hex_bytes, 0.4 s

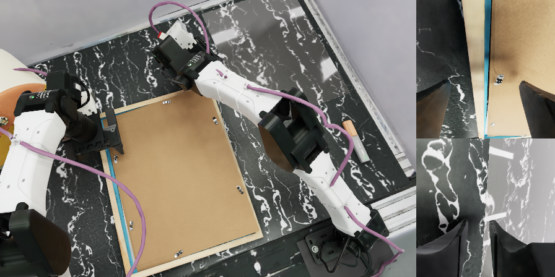R 15 732 454, 24 60 76, 67 -67 32, 26. L -270 724 181, 7 100 4, 95 -8 31, 81. Camera 757, 0 96 29, 100 0 0

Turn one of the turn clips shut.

8778197BF800834836AE27F57FC80E8047EF7FE0DB
